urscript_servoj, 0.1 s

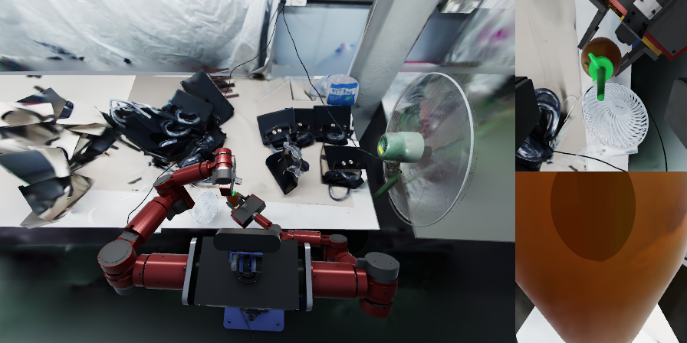R joints 131 -99 -5 69 -33 -34 -94, 383 109 180, 61 73 -31, 77 -64 -1, 60. L joints -156 -106 155 -80 -59 114 9, 387 114 332, 0 0 -100, -100 4 0, 78. Camera -104 -33 1424, 46 2 -89, 5 -100 0
servoj([2.2939, -1.7242, -0.0832, 1.2052, -0.5679, -0.6017, -1.6492]) # right
rq_move(58) # right
servoj([-2.7207, -1.8492, 2.7061, -1.3916, -1.0279, 1.9962, 0.1500]) # left
rq_move(1) # left

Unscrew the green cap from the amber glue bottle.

rq_move(191) # right
rq_move(19) # left
